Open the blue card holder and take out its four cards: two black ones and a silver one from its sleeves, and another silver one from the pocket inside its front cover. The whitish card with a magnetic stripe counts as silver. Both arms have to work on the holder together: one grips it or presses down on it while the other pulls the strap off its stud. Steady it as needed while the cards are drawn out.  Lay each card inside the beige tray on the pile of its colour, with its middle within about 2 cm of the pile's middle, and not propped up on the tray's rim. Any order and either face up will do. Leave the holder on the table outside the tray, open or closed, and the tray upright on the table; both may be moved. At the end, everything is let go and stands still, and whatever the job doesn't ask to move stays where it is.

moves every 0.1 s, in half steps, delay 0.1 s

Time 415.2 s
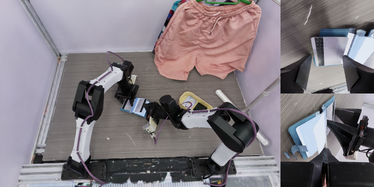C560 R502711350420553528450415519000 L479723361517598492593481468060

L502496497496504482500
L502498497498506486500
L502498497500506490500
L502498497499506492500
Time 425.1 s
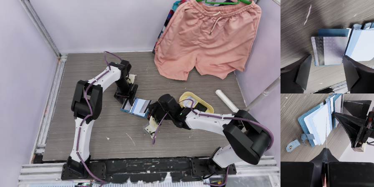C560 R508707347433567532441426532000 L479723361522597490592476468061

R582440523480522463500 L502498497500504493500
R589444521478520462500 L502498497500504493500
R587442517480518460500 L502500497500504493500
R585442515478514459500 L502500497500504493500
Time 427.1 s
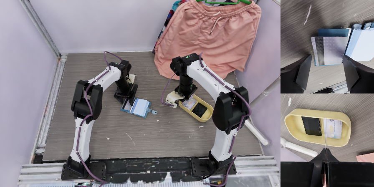C560 R560697355512597481429522567000 L479723361522597490592476468061

R526486522501494488500 L502498497500504493500
R525484521503494490500 L502500497500504493500
R523484522503494490500 L502498497500504493500
R523486522503494490500 L502500497500504493500
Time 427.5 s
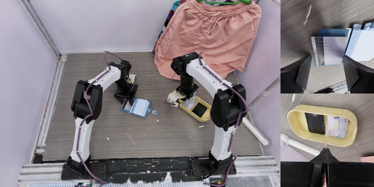C560 R563698355517596478430528566000 L479723361522597490592476468061

R520486520503494492500 L502500497500504493500
R514482518505494494500 L502498497500504493500
R511480515505494496500 L502498497500504493500
R507478515505494496500 L502498497500504493500
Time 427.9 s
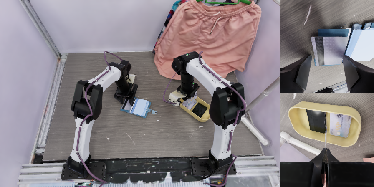C560 R565699356519595476431530565000 L479723361522597490592476468061

R508480513505494496500 L502500497500504493500
R509480512505494496500 L502500497500504493500
R507482508505494496500 L502498497500504493500
R506486502 L502498497500504493500
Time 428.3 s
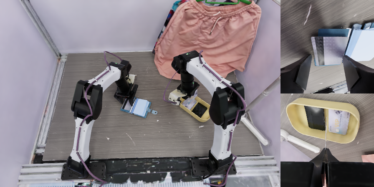C560 R565698358520596478430529565000 L479723361522597490592476468061

R506490499 L502500497500504493500
R502490497 L502500497500504493500
R501492496 L502500497500504493500
R501492496 L502498497500504493500
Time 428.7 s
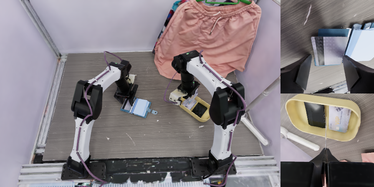C560 R566697359522595480429530564000 L479723361522597490592476468061

R502492494 L502500497500504493500
R502492494 L502500497500504493500
R500492493 L502500497500504493500
R502494494 L502498497500504493500
R502496494 L502498497500504493500
R502498494 L502498497500504493500
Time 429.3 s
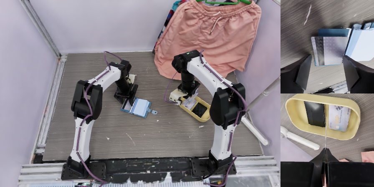C560 R566696359521596481429529564000 L479723361522597490592476468061

R502502494 L502500497500504493500
R501502496 L502498497500504493500
R501502496 L502498497500504493500
R501502496 L502498497500504493500
R502502494 L502498497500504493500
R501502496 L502498497500504493500
R501502496 L502500497500504493500
R501502496 L502500497500504493500
R501502496 L502498497500504493500
R500520497490500493500 L502498497500504493500
R498536496485498487500 L502500497500504493500
R498552499481498481500 L502500497500504493500
R498562499477496478500 L502500497500504493500
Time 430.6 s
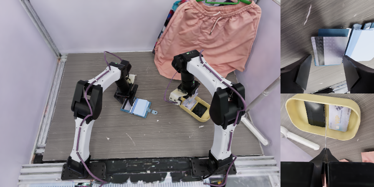C560 R566698359523595479429531563000 L479723361522597490592476468061

R500548497481496481500 L502498497500504493500
R498534496487498483500 L502498497500504493500
R502524494489500485500 L502498497500504493500
R501524496489500485500 L502500497500504493500
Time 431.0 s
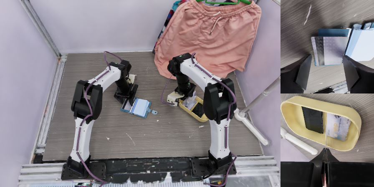C560 R566705360529592473430539560000 L479723361522597490592476468061

R499530494489500485500 L502500497500504493500
R502528491486500485500 L502500497500504493500
R503524490488500486500 L502500497500504493500
R502522491488500486500 L502498497500504493500
